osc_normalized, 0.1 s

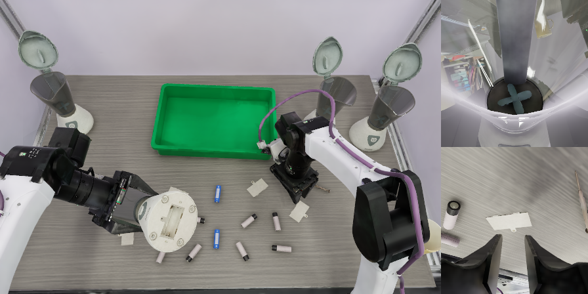R 309 -211 49, -8 0 -100, 58 -81 -5, 27. L 201 143 245, -5 -72 -69, 91 -32 27, 62. Camera -3 7 850, 50 -1 -86, -1 -100 1

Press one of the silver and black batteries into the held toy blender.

[-0.029, 0.051, 0.010, -0.011, 0.009, -0.094, 0.38, 0.000, 0.000, 0.000, 0.000, 0.000, 0.000, 0.54]
